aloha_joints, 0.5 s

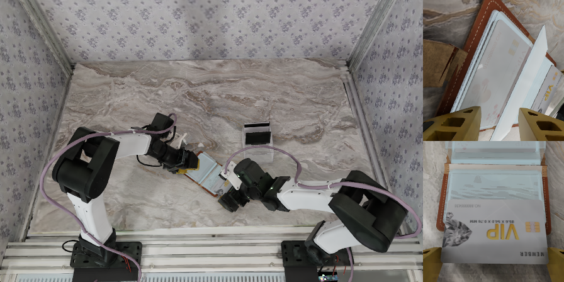R joints 50 82 25 3 -1 -2, 201 -66 23, 37 46 -81, 79 -62 1, 84. L joints -26 108 54 -21 43 -25, 268 59 28, -10 -69 -72, -7 -71 70, 28. Camera -166 -7 970, 50 0 -87, 0 -100 -1
[-0.457, 1.877, 0.944, -0.367, 0.742, -0.428, 0.30, 0.864, 1.427, 0.440, 0.054, -0.023, -0.029, 0.91]

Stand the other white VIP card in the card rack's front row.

[-0.455, 1.851, 0.958, -0.403, 0.741, -0.430, 0.30, 0.864, 1.414, 0.454, 0.042, -0.023, -0.029, 0.87]
